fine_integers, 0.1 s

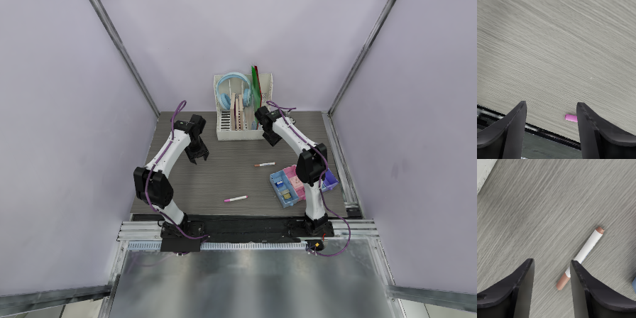R 417 -145 143, 35 -35 -87, -80 -59 -8, 32. L 299 221 170, 18 12 -98, 49 -87 -1, 42. Camera -167 10 966, 50 2 -86, 0 -100 -3
41668,-14546,14307,25708,-13281,7235,3173,29907,22056,17002,-29584,-7773,-3225,4171

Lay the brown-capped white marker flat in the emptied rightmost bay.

38258,-15685,10961,23342,-15988,5802,3560,29918,22051,17004,-29589,-7777,-3248,4094
